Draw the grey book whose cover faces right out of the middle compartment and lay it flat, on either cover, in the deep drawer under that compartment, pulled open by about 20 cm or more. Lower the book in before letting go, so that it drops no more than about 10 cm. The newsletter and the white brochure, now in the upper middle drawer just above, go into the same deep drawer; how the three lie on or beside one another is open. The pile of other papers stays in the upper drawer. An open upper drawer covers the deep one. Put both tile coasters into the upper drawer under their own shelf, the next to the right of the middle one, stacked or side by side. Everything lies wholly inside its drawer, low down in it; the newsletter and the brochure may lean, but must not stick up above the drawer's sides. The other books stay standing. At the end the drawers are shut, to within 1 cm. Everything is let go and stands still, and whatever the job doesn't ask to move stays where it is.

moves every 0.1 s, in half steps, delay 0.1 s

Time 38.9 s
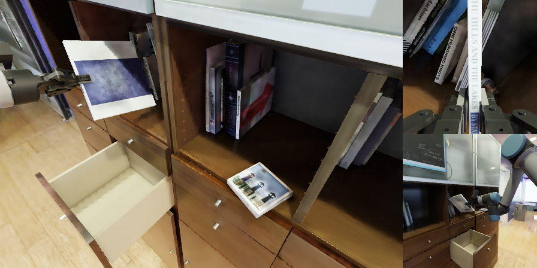C539 R424561383565527571566433466009

R419476366419468478491
R407490364422464480491
R397504365428462482491
R391516371436460486491
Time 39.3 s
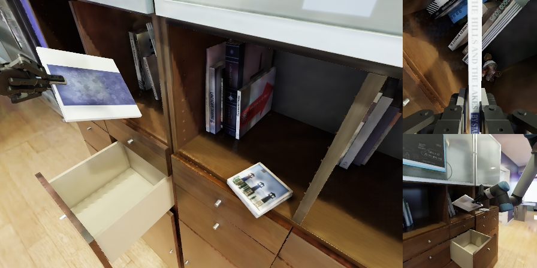C539 R415558367559545567561421499009

R391526381442462489491
R395532393450464491491
R406534410458468493491
R422532426468474495491
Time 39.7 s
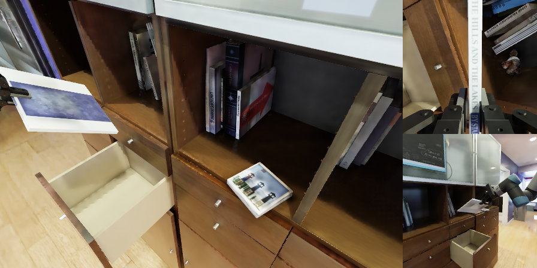C539 R402560353551558564555421527009

R441528446478480497491
R463520465486488498491
R479514479492492500491
R490508490
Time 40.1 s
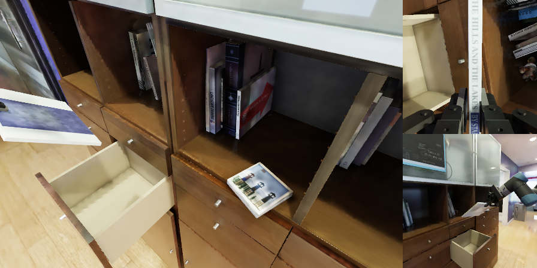C539 R395563347547562562551423538009

R496506494
R500504498
R500504498
hold
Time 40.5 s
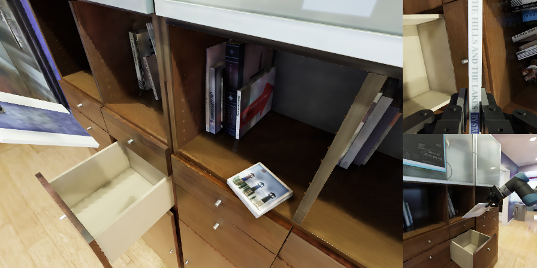C539 R394563347546563562551424539009

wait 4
R506504504
R518514512496500500491
R535532525494500502491
R559556540488498504491
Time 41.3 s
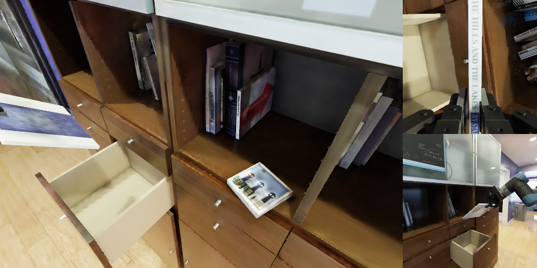C539 R395565347546564562552424540009

R579584556484498506491
R594618570480496507491
R602652581476496509491
R604686587474494511491
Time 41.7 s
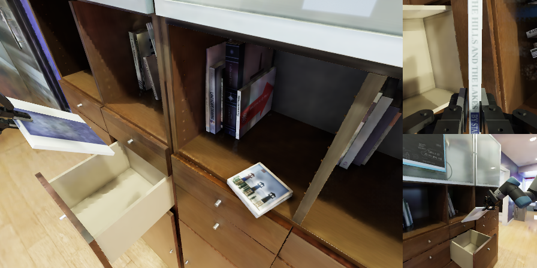C539 R405576354543570557554429546009

R598718589472494511491
R572676568478494507491
R562696564478494507491
R551710557476492507491
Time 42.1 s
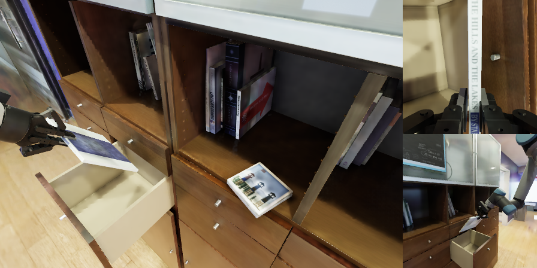C539 R416599363539578550556437554009

R541732553476492507491
R531740545476492507491
R517728536478492507491
R507698526480494505491
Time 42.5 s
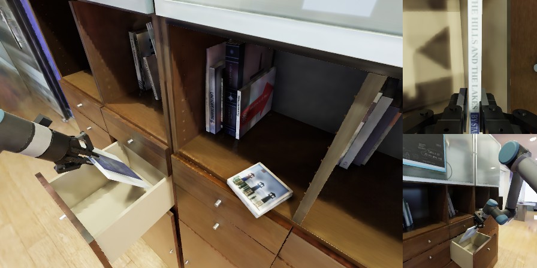C539 R421626368534584543556445562009

R502650518486496504491
R500598512490496502491
R500558508
R500530506
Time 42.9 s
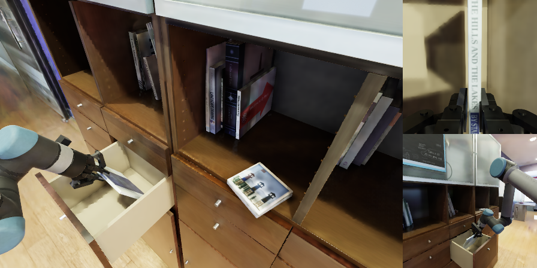C539 R421644370532587538556450566009

R500514504
R500506504
R500502504
R500500504
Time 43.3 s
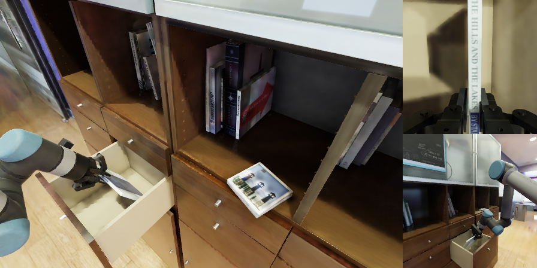C539 R421645370532587538556451567009

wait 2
R504508508506500496491
R510518512510500492491
R516526518514500488491
R519532523518500486491
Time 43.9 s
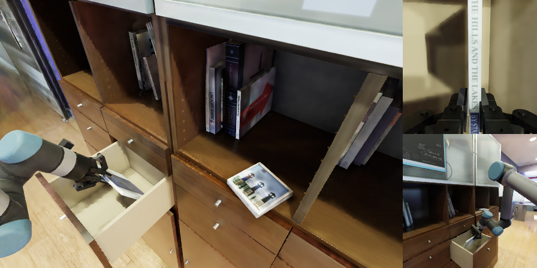C539 R422647372534585540554448566009

R519532523518502484491
R519536521518502486491
R518536518516502486491
R514534512512500490491
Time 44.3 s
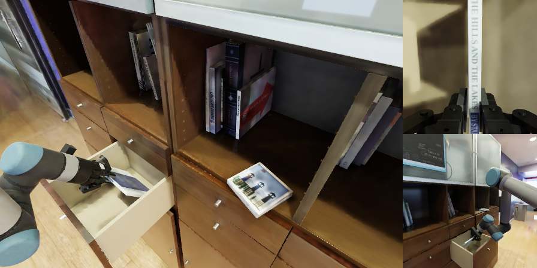C539 R424651375539580546551439561009

R508530506508500494491
R506528502
R504526500
R504520498502502500514
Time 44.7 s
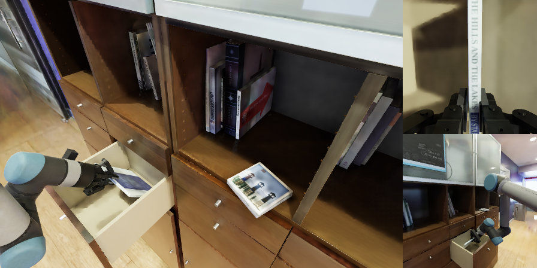C539 R425654376541577549549436559009

R502514498500502500505
R502508498500502500505
R502504496500500500505
hold
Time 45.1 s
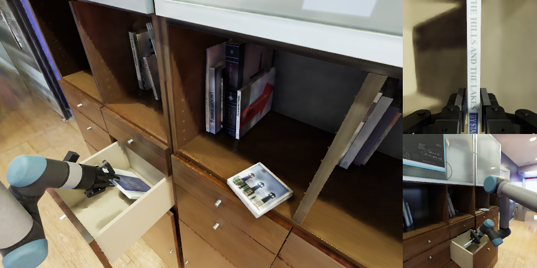C539 R425656376541577549549436559017

hold
hold
hold
hold
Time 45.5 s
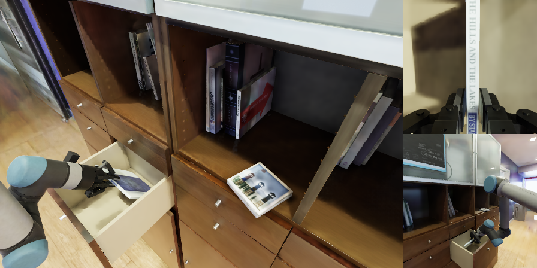C539 R425656375541577549549436559014

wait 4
R504502506500500500506
R508506510500500500506
R506508510498500502519
R504510506498500504519
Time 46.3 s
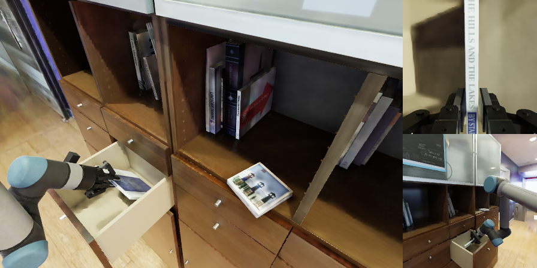C539 R425657376541577549549436559018

R502512504494500506532
R500514504492500508530
R500520504488500510539
R500524504486500512534
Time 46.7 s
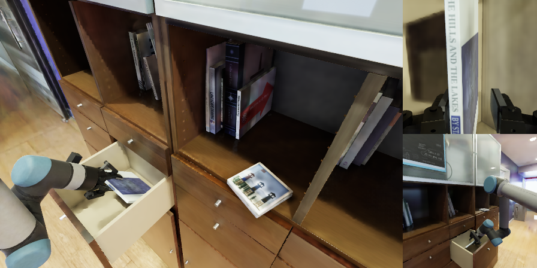C539 R425659375539580547551439561042

R498530502484500512538
R498534500484500512530
R496536500484500512522
R494536496486500512518
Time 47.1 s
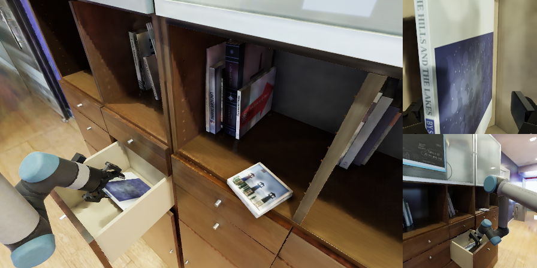C539 R425664375534585541555447565075

R490536494486500512510
R486538490486500512506
R488532492488500510505
R486534490488498510500
